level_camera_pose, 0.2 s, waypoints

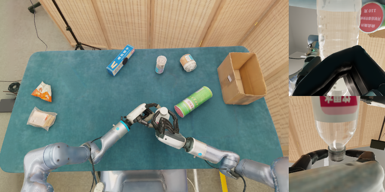R 66 582 169, -11 -9 99, -99 -2 -11, 30, tips 2 97 115, -10 124 141, -18 81 92, -32 81 77, -46 84 65. L 54 691 172, 96 -8 -27, 27 1 96, 58, tips 7 86 128, 23 137 148, 26 73 91, 37 79 72, 53 79 64. Camera 798, -1 93 37, 100 1 0
R517645292489491599401498489030t500500500i500500500m500500500r500500500l500500500 L514673293596492473527501596058t500500500i500500500m500500500r500500500l500500500

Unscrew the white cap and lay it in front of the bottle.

R516644291462490592407500462000 L514673293590494457543500590014t500499501
